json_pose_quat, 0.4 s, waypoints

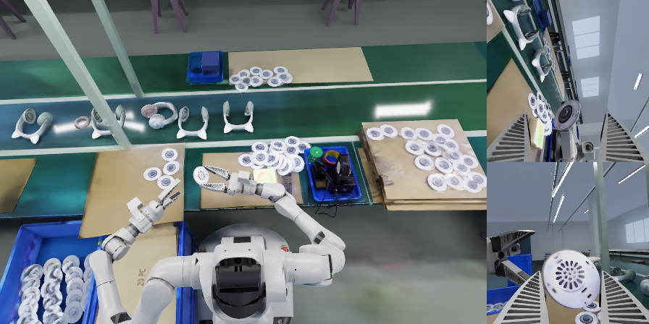R 475 161 233, 20 97 15, 98 -20 -6, 85. L 408 272 258, 78 -61 -11, -1 -19 98, 114. Camera -194 -31 1414, 53 1 -85, -2 -100 -3
{"right": {"position": [0.475, 0.161, 0.233], "rotation": [0.495, -0.517, -0.394, -0.576], "gripper": 0.085}, "left": {"position": [0.408, 0.272, 0.258], "rotation": [0.576, 0.693, 0.273, 0.336], "gripper": 0.114}}

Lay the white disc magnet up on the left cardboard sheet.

{"right": {"position": [0.471, 0.175, 0.278], "rotation": [0.566, -0.409, -0.352, -0.624], "gripper": 0.084}, "left": {"position": [0.415, 0.250, 0.286], "rotation": [0.672, 0.628, 0.288, 0.267], "gripper": 0.108}}
